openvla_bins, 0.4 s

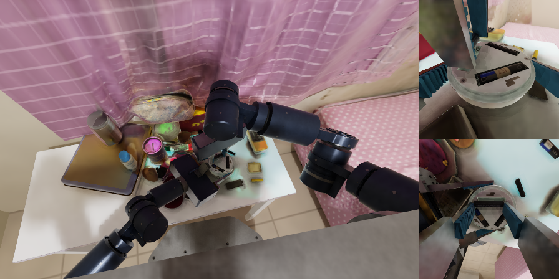R 28 59 684, -1 51 86, 87 -42 26, 42. L 36 90 710, 74 -30 61, 61 69 -40, 91. Base. Head -10 60. Camera 701, 0 -50 -87

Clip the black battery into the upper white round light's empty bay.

127 133 135 128 127 128 82 128 128 128 127 128 127 209 128 128 128 128 128
